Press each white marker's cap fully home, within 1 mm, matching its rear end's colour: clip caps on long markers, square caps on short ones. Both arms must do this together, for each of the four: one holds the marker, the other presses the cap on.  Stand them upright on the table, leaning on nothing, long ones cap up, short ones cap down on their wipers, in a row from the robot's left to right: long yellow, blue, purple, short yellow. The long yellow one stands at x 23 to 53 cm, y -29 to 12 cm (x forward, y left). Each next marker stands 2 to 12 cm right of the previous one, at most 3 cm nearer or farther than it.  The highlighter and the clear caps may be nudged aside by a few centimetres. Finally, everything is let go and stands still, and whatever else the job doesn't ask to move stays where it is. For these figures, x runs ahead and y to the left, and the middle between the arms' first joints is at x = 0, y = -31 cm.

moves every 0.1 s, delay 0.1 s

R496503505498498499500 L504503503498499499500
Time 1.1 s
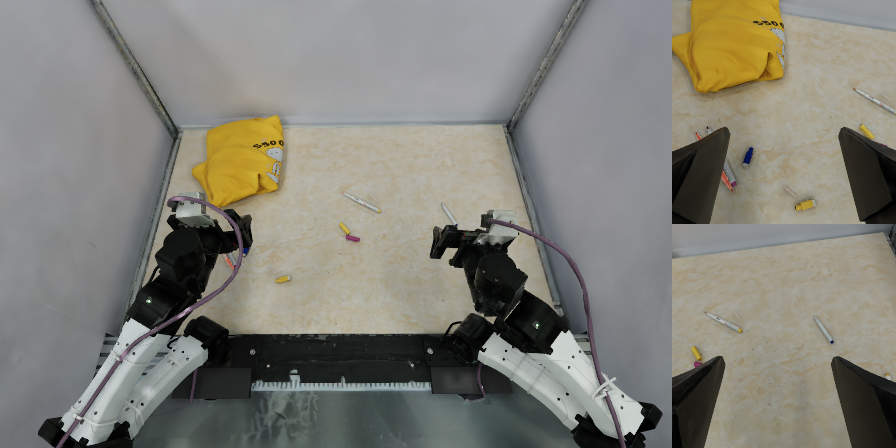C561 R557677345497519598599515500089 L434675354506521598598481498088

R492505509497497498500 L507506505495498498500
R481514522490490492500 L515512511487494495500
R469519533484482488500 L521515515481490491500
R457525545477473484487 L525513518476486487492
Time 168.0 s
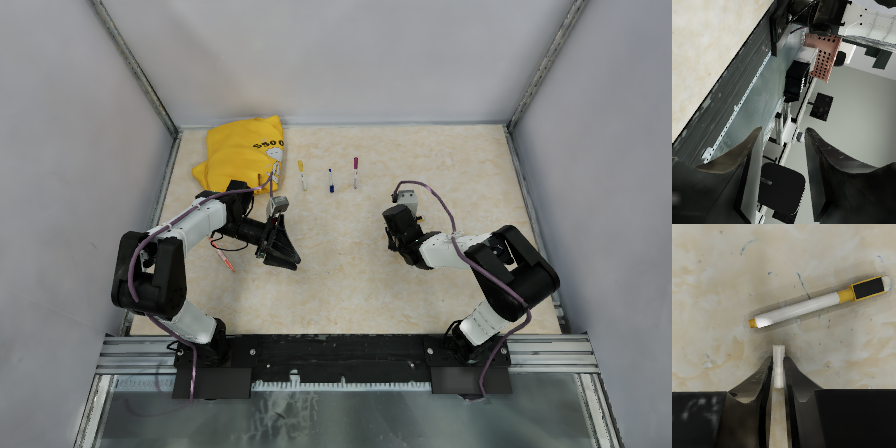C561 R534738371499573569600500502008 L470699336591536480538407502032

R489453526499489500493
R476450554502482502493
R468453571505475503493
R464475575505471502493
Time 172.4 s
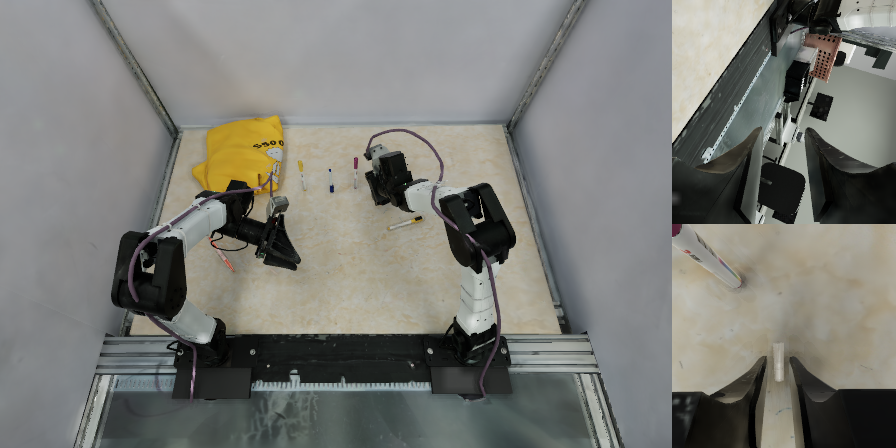C561 R520735405470572562591501542019 L470699336591536480538407502032

R505497489497500499500
R508490483
R511483477
R515472468495488493500
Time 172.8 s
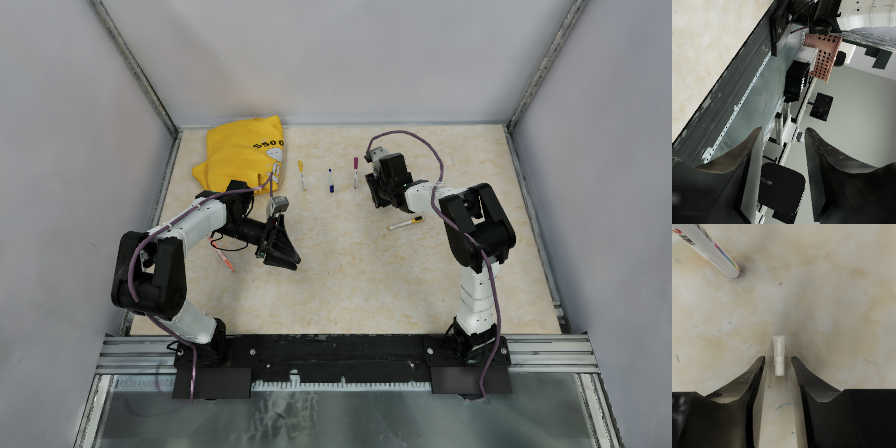C561 R521735402471574561591501542020 L470699336591536480538407502032

R518464464494477487500
R518468464491466480505
R517474465488459476505
R514481469487455474507
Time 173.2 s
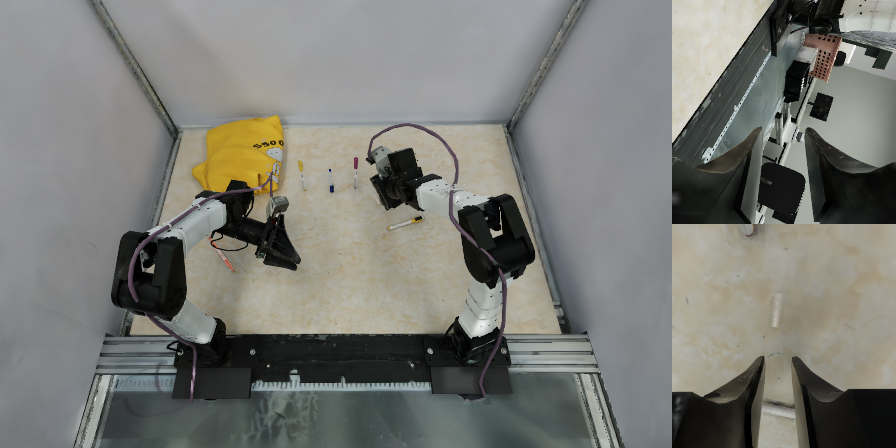C561 R526726395469579553581493558023 L470699336591536480538407502032

R514489466485453473500
R516497464483453472506
R516505464481453471500
R515512464480452471505
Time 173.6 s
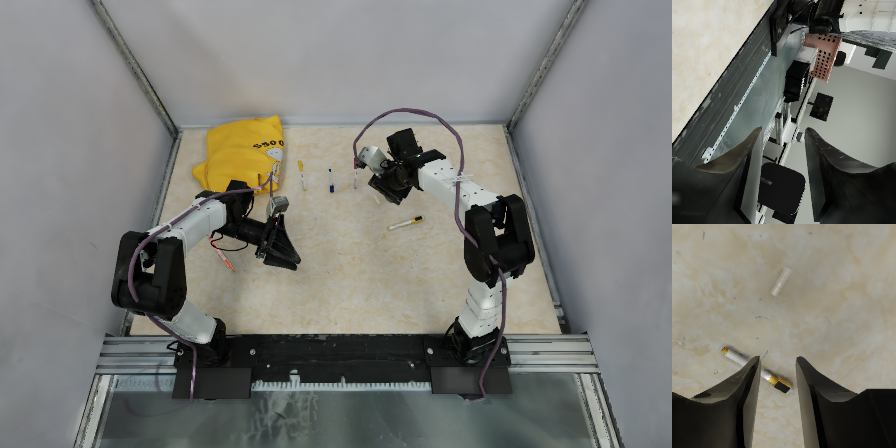C561 R530717392472589535548481586030 L470699336591536480538407502032

R516513464480452470500
R515514465481452470500
R515514468482453470500
R514522472484461475500
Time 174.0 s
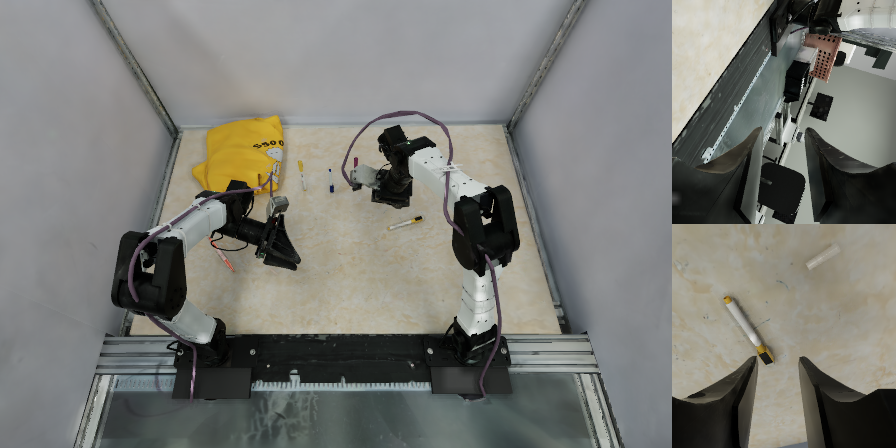C561 R534719387485598513504487599034 L470699336591536480538407502032

R515530475487469479500
R512530480490480486500
R510529481491488490500
R506523484493493493500
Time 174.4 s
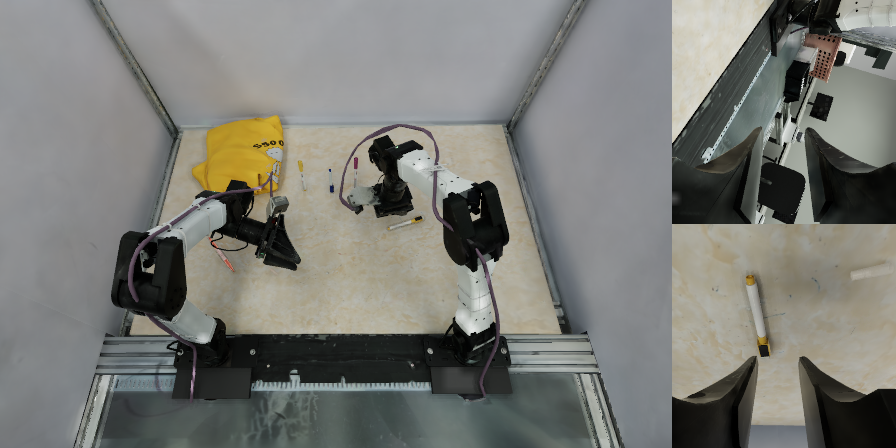C561 R537725384499600504475496597034 L470699336591536480538407502032

R503517487494496495500
R503512487494497496500
R502510487494497496500
R502510486494498496500
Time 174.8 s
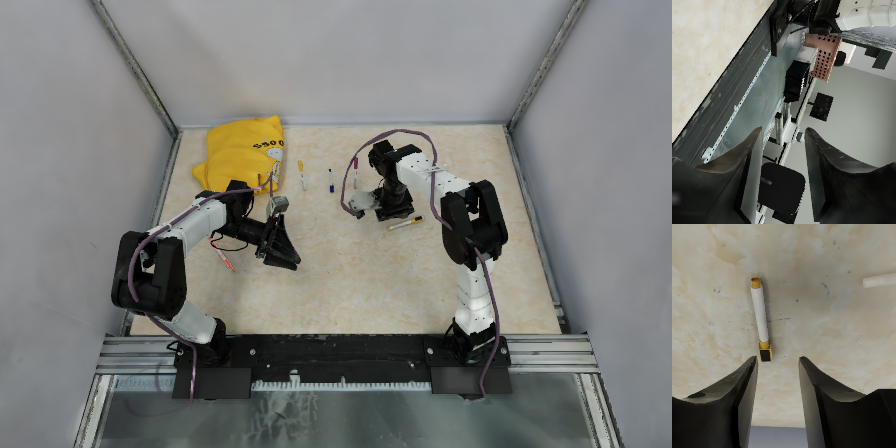C561 R537727384500600504472496596034 L470699336591536480538407502032

R502510485494498496500
R502510486494498496500
R502507489495499497500
R503503493496500498500
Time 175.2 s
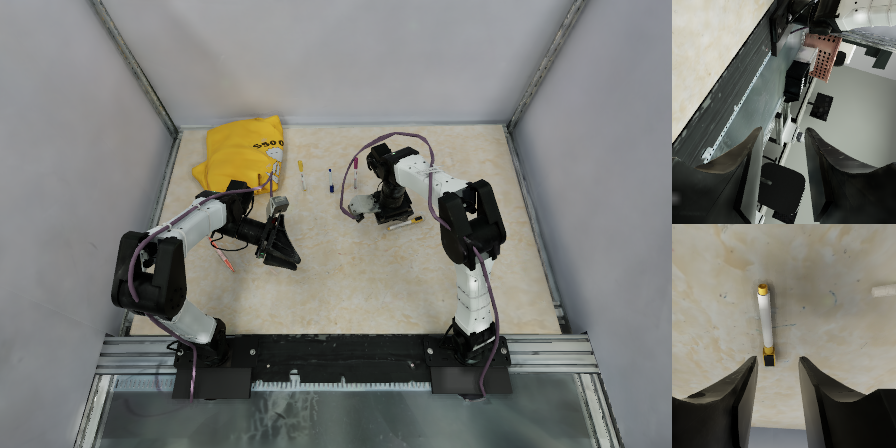C561 R537729382502600502470499596034 L470699336591536480538407502032

R503500495
R502499497
R501498499
hold
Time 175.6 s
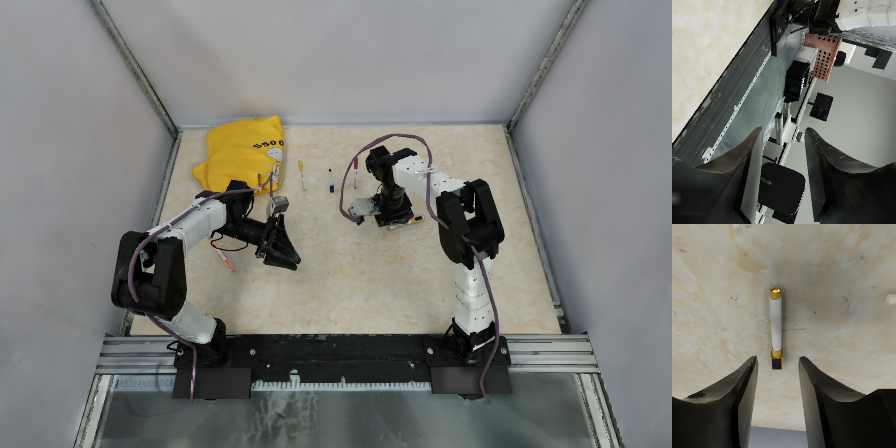C561 R538730380503600498470503595034 L470699336591536480538407502032

hold
R500499502
R500499502
R500499502
R500499502
R499499502
R500499502
R500499502
R499499502
R499499502
R499499502
R499499502
R499504500
R500509499
R501517498
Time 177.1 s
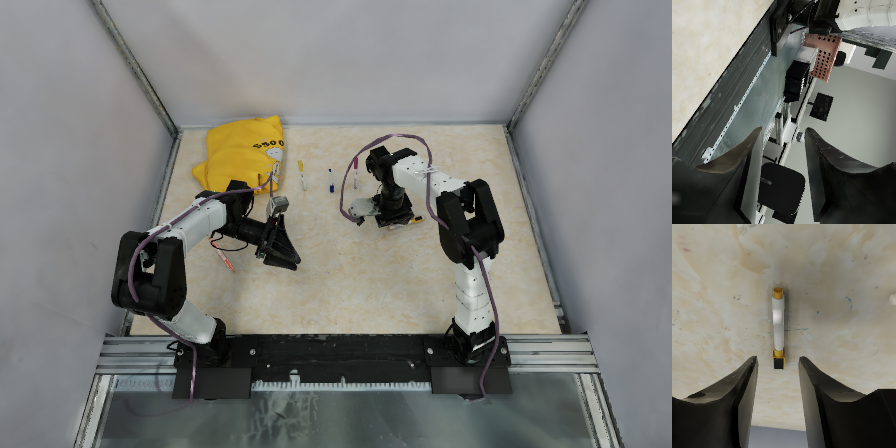C561 R538730380504600498470503595034 L470699336591536480538407502032

R502524496
R502526495
R501526497
R500523498
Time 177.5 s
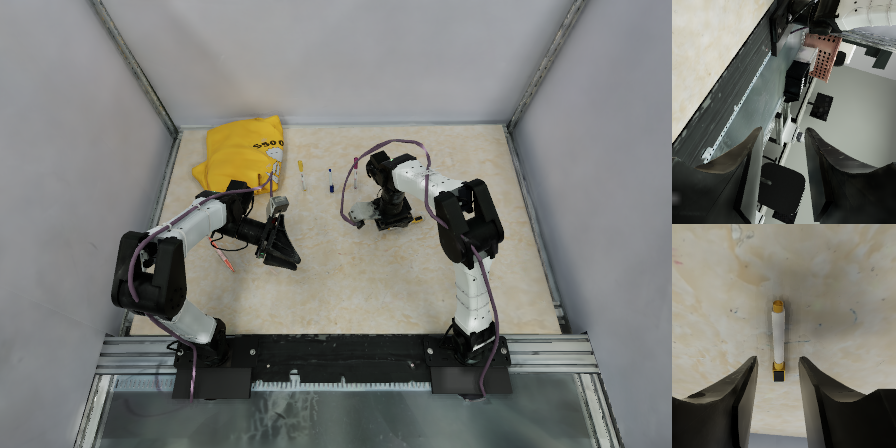C561 R538735380503600499470502595034 L470699336591536480538407502032

R500520498
R501517498
R502515497
R502512496
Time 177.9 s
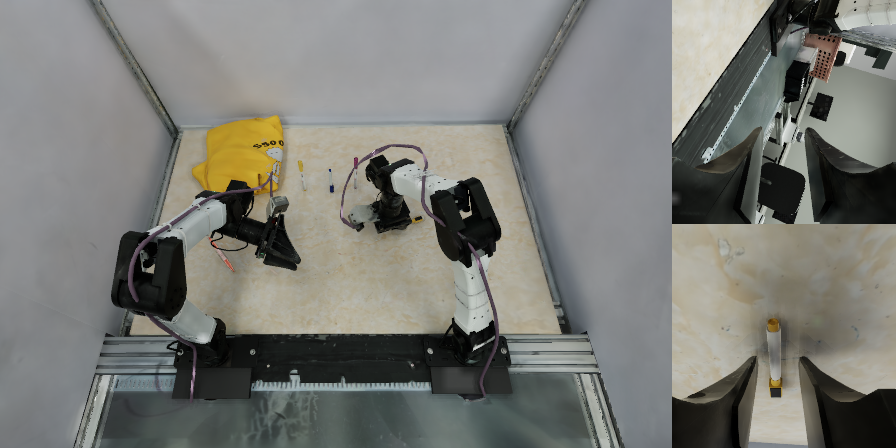C561 R537739380503600500470501595034 L470699336591536480538407502032

R502510495
R502509494
R502508494
R502508493
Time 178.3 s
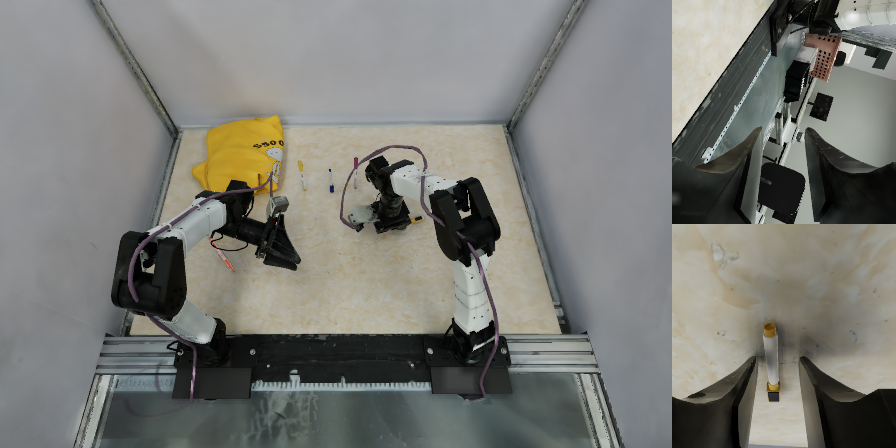C561 R537739381503600500470500595034 L470699336591536480538407502032

R502507495
R502505496
R502505496
R502505495499501499467
R501505495499501499467
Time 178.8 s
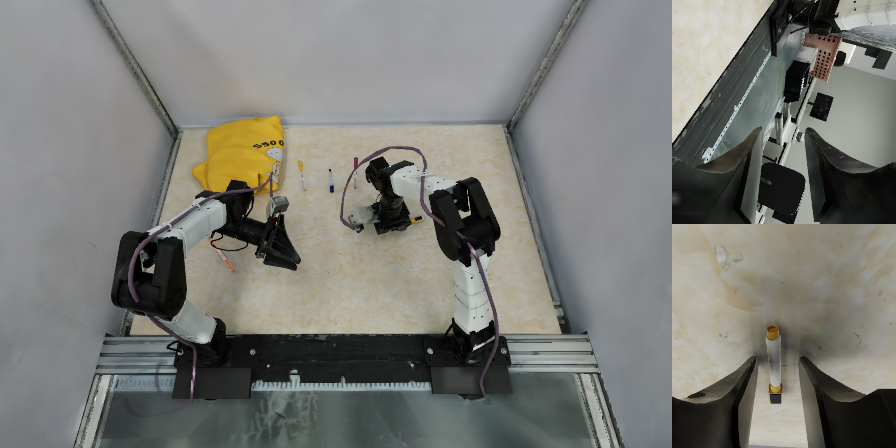C561 R537740380503600500470500595027 L470699336591536480538407502032

R502504494498501499479
R503504493497501499493
R504504493497501499493
R503504493497501499493
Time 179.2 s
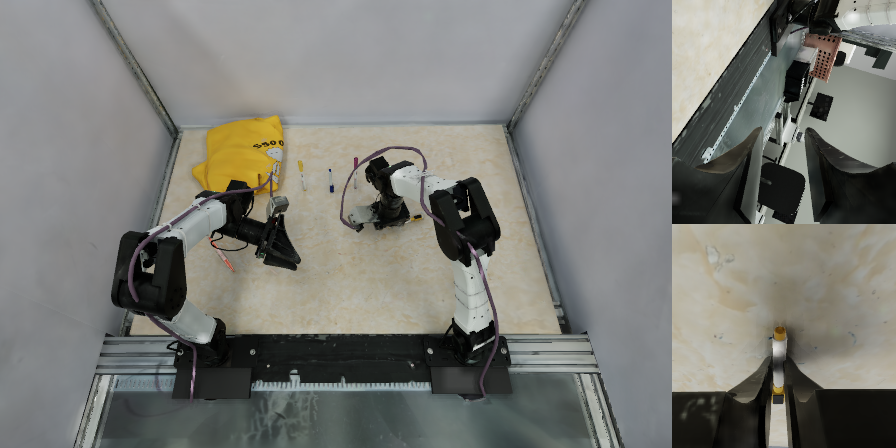C561 R537740381503600502470499595008 L470699336591536480538407502032

R503503493497501499493
R502502493497500499493
R502492493497501499493
R502482494497501499493
R500461500501507509493
R497441508505513519493
R490428522513520531493
R487419533519525538493
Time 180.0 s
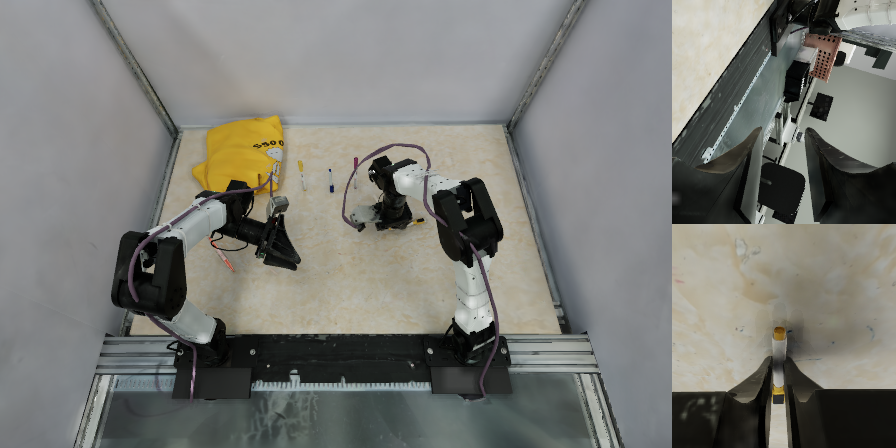C561 R538736378498600497476502597008 L470699336591536480538407502032

R482424536522527542493
R478435535521526544493
R477448533520526545493
R477452534520525546493
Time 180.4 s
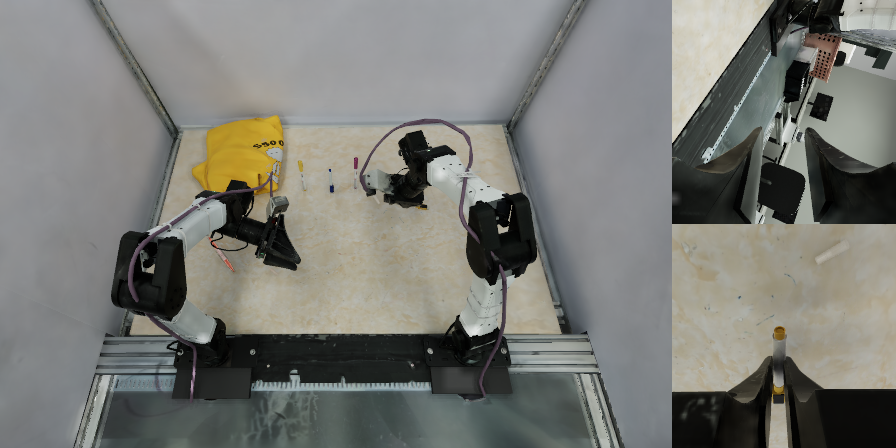C561 R538719386467592519507482598008 L470699336591536480538407502032

R477451538522526546493
R477445543525526546493
R477442546526524544493
R479440547527523543493
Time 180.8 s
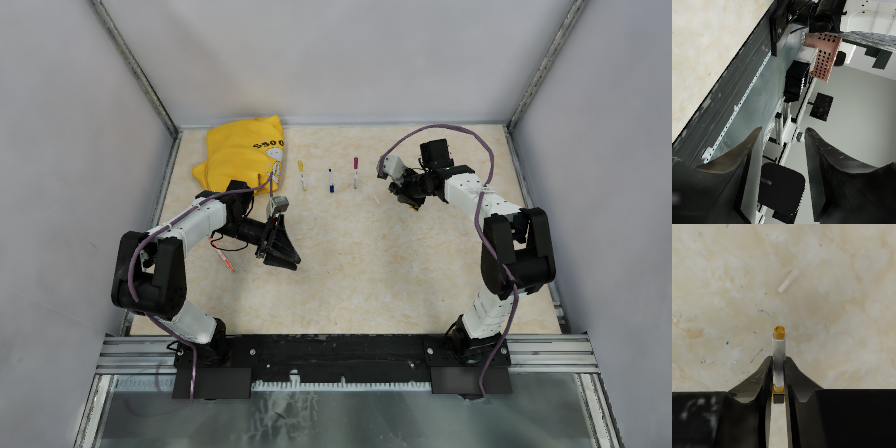C561 R534717390446574541541481589008 L470699336591536480538407502032

R482440547527522540493
R485441544527522539493
R488442542527521536493
R490445541527520534493
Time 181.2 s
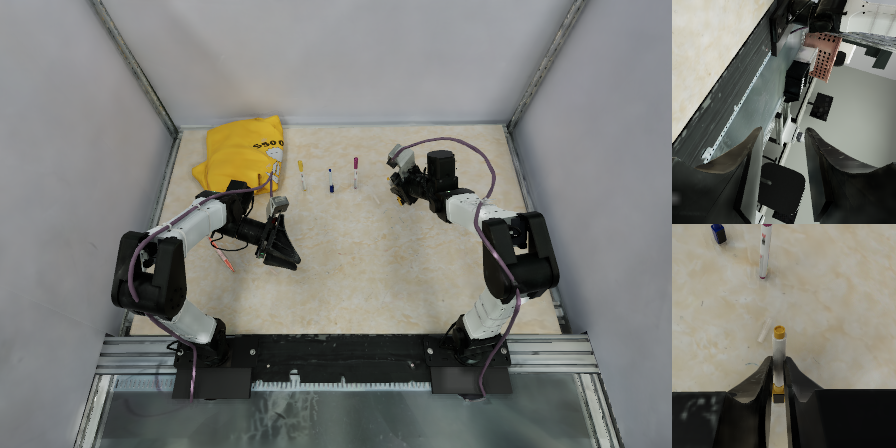C561 R530714398439548563567488574008 L470699336591536480538407502032

R492454538525519530493
R494463534522518528493
R493471529521515524493
R493474527520513521493
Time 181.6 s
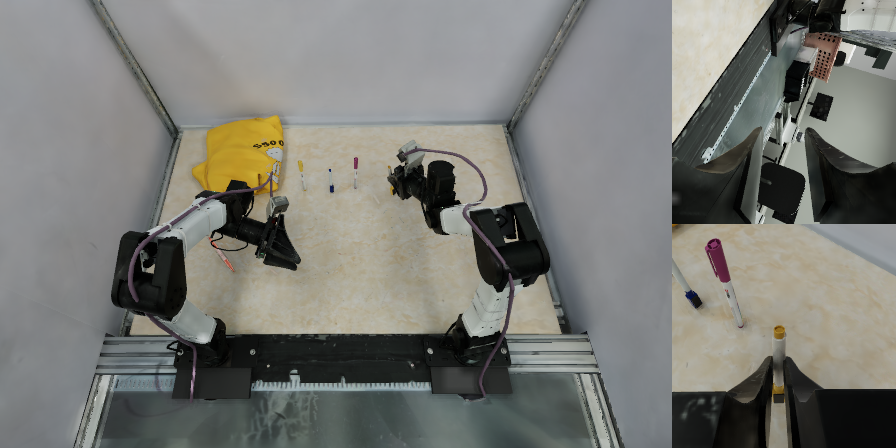C561 R529713407444526579581498558008 L470699336591536480538407502032

R494481524519509515493
R496486520517506511493
R497486515515503508493
R496485512514502506493
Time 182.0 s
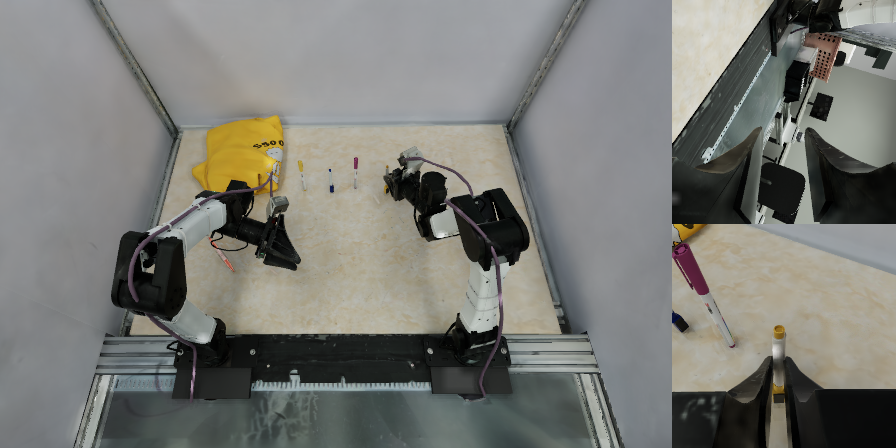C561 R527719411449517584586504551008 L470699336591536480538407502032

R496479510514501505493
R497481508512501503493
R497481507510501503493
R497481506508501502493
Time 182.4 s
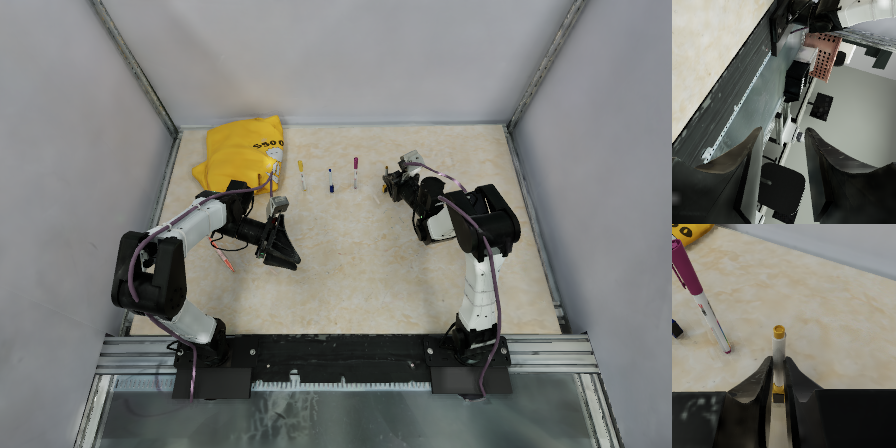C561 R527721413449511585586503551008 L470699336591536480538407502032

R497481506507501502493
R498481506507501502493
R498481506507501502493
R498481506507501502493
R497481505507501502493
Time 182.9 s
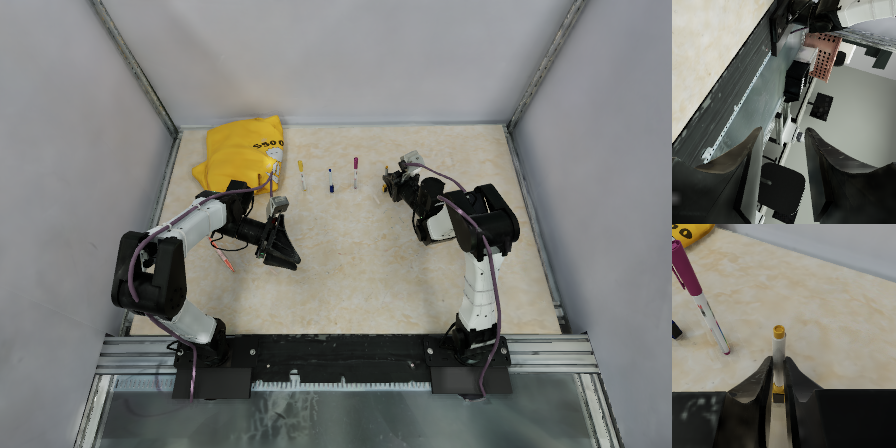C561 R527720413449510585586503551008 L470699336591536480538407502032

R497482505506501502493
R498485504505500502493
R499488504504500501493
R500490504503500501493
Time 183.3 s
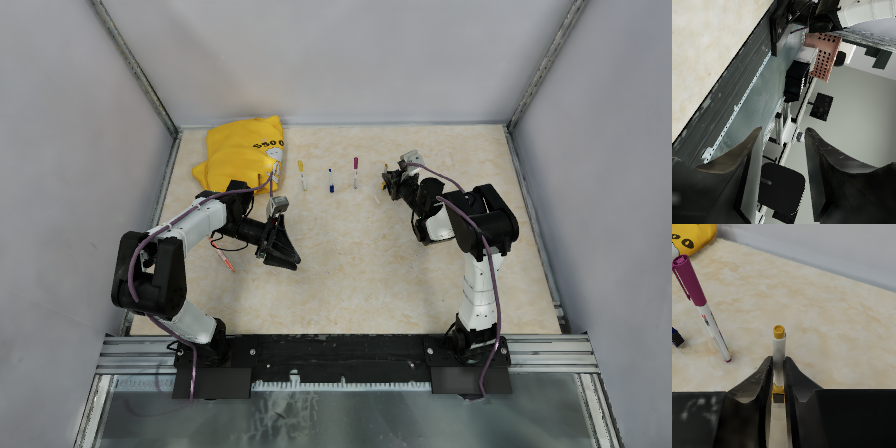C561 R526718413449506586586502550008 L470699336591536480538407502032

R500493503
R500495502
R500498501
hold
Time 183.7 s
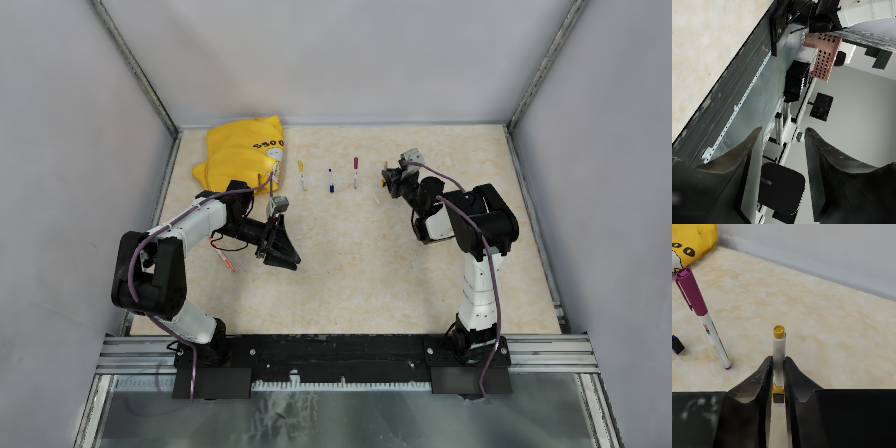C561 R526716414449504586586502551008 L470699336591536480538407502032

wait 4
R500503499
R500506499
R500509499501500499493
R500512499
R500516498
R500520497
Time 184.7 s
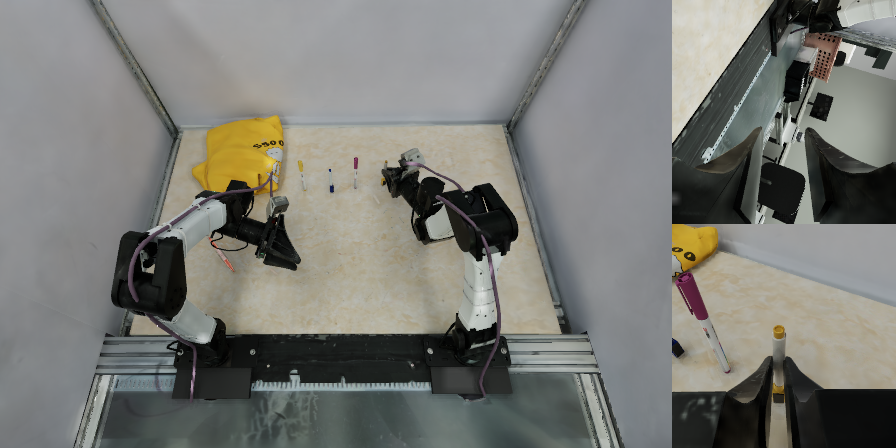C561 R526716414449502586586501551008 L470699336591536480538407502032

R500518497
R500516497
R500514497
R500512497
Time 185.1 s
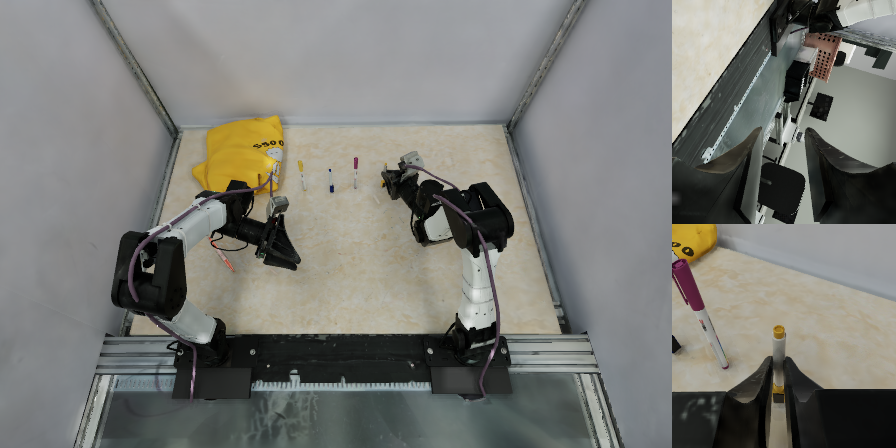C561 R526718415449502586586501551008 L470699336591536480538407502032

R500512497
R500511497
R500512497
R500512497
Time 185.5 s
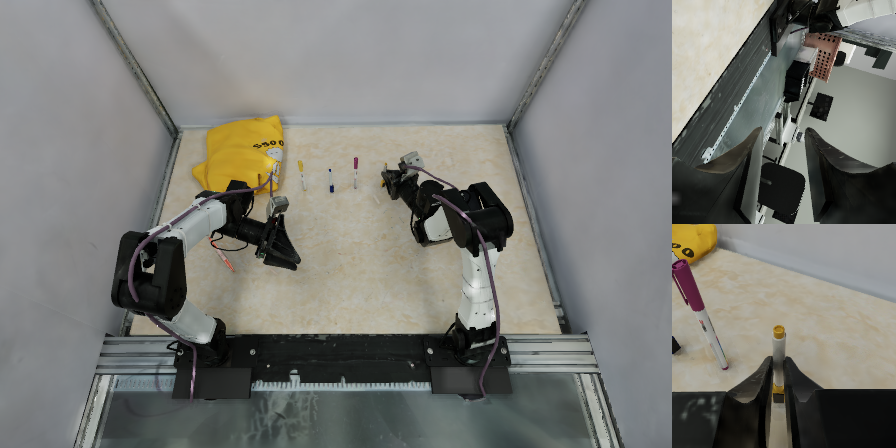C561 R526718415449501586586501551008 L470699336591536480538407502032

R500512497
R500509497
R500505498
R500503498
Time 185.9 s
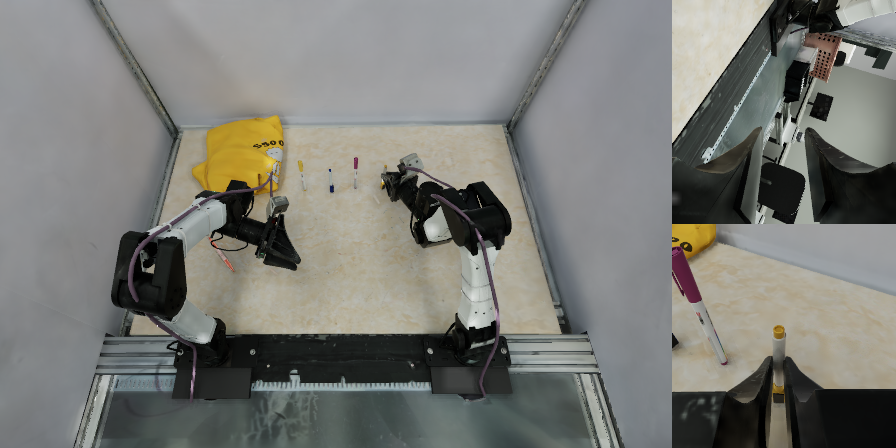C561 R526720414449503586586501551008 L470699336591536480538407502032

R500503498
R500503498
R500503498
R500503498
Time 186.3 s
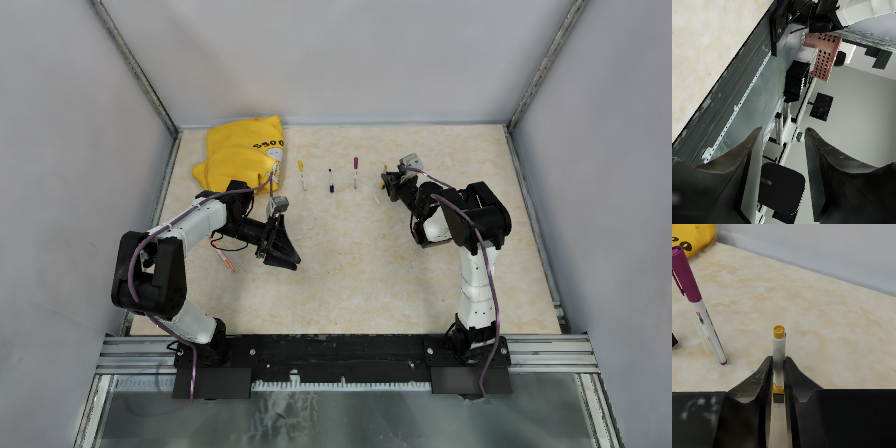C561 R526720414449503586586500551008 L470699336591536480538407502032

R500503498
R500503499
R500503499
R500503499
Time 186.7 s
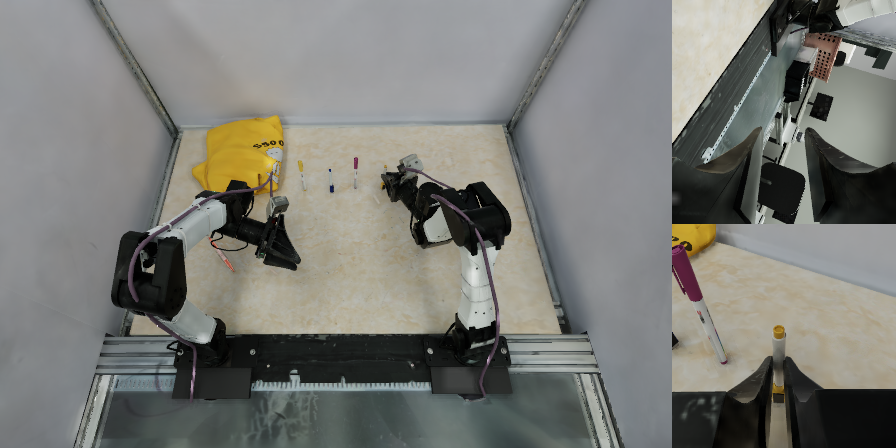C561 R526720414450502586586500550008 L470699336591536480538407502032

R500503499
R500503499
R500503499
R500503499
R500503499
R500503500
R500502500
R500504500500499499493
R500505499
R500505499
R500505500
R500505500
R500505500
R500505500
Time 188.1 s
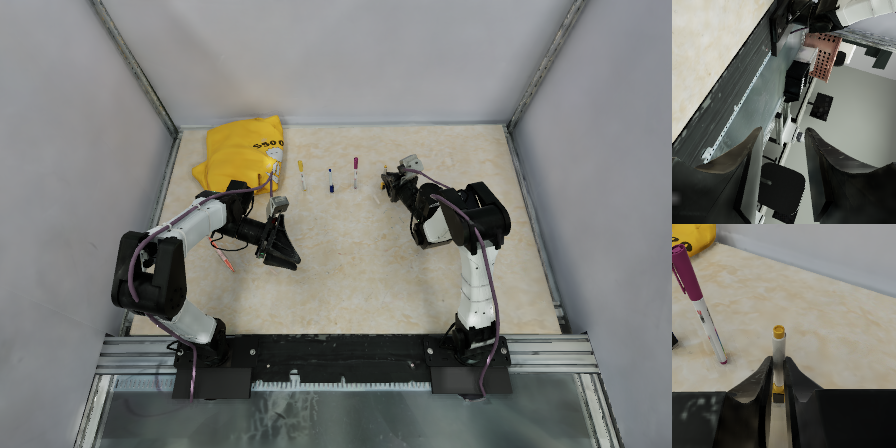C561 R526721414450502586586500550008 L470699336591536480538407502032

R500505500
R500504500
R500505500
R500504500
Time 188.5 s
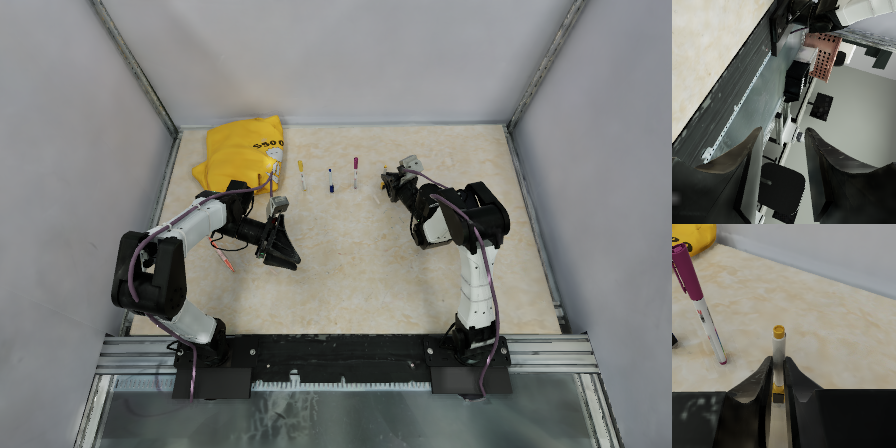C561 R526721414449501586586499551008 L470699336591536480538407502032

R501505500
R501504500
R500504500
R500504500
R500504500
R500504500
R500504500
R500504500
R500504500
R501504500
R500503500
R500502500499500500514
hold
R500501500499500500505
R500485502505501502494
R500468505511501503504
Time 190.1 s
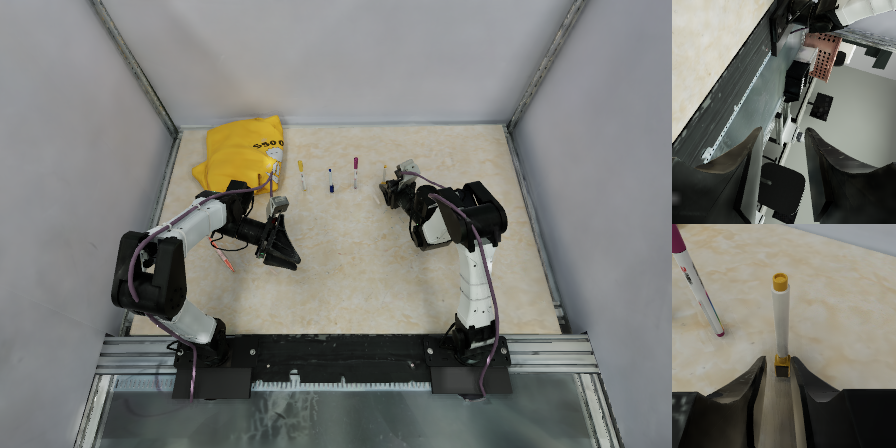C561 R526730412449513585586502551017 L470699336591536480538407502032

R499465505512501503508
R499466505512501503514
R500467505511501503508
R501471502509500503500
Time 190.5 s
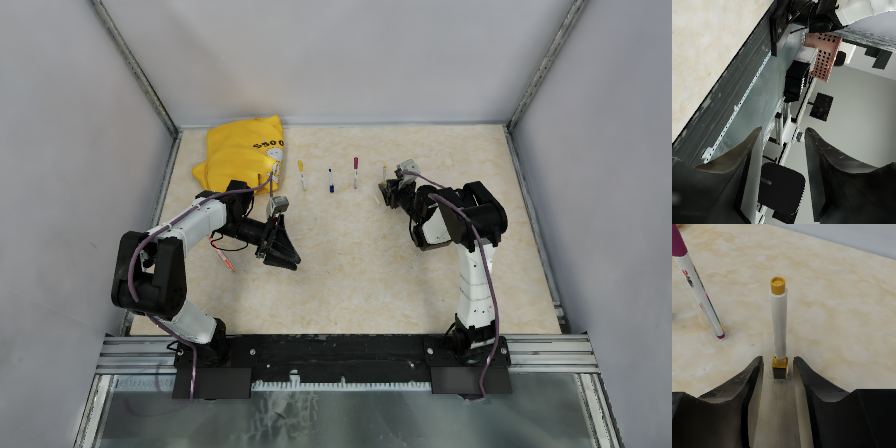C561 R526728413449510586586502551027 L470699336591536480538407502032

R502479498507500502500
R507488488504500501500
R512495480
R514484477
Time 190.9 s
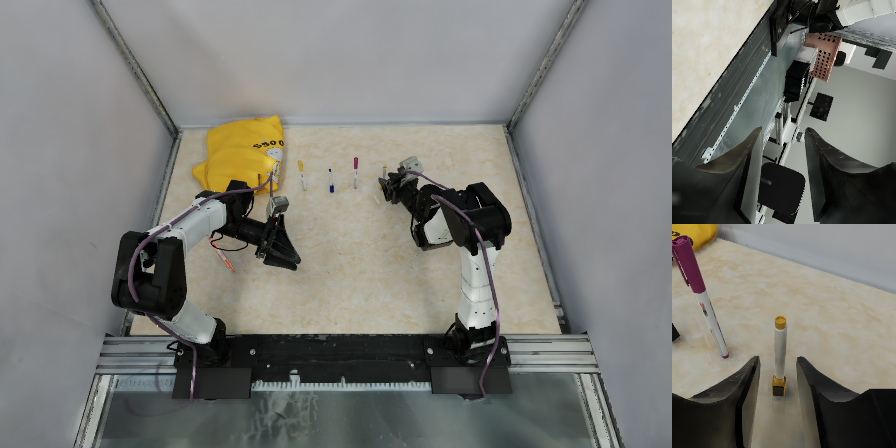C561 R526722411449503586586499551030 L470699336591536480538407502032

R514468479
R513465485
R511477488
R507503492495500499500
